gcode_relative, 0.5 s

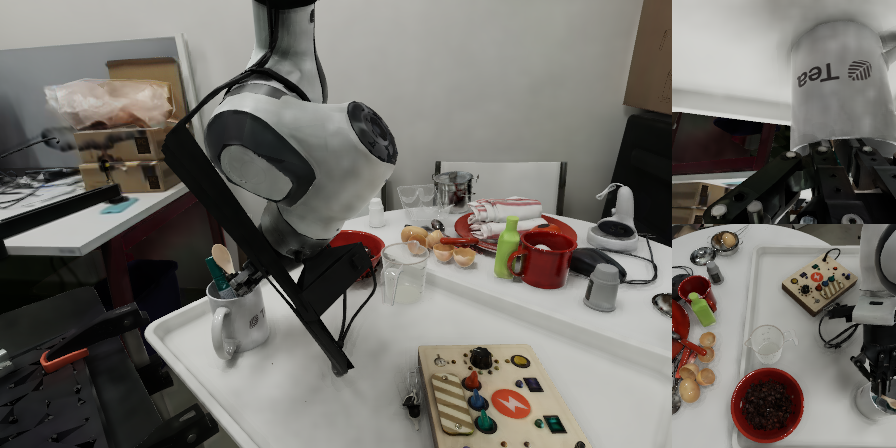R 367 117 97, -16 68 -72, -96 -27 -4, 8. Camera 161 -367 399, 58 71 -38, 75 -65 -7

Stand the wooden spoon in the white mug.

G91 G1 X-0.5 Y0.5 Z0.3 A0.1 B0.0 C0.2 S0.5
